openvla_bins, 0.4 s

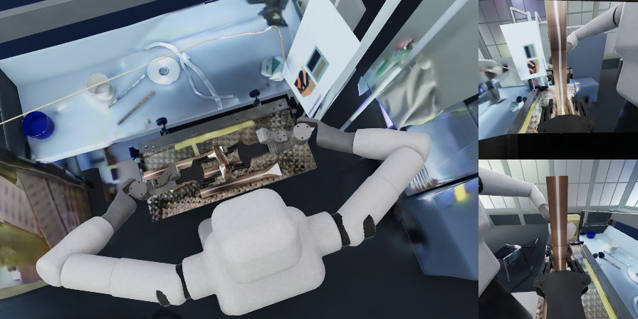R -39 3 1054, -95 32 0, -31 -92 22, 32. L -80 26 1092, 95 -30 8, 31 92 -24, 49. Camera 1229, 1 -25 -97

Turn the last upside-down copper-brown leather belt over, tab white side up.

127 129 128 123 115 131 0 128 128 128 128 128 128 175
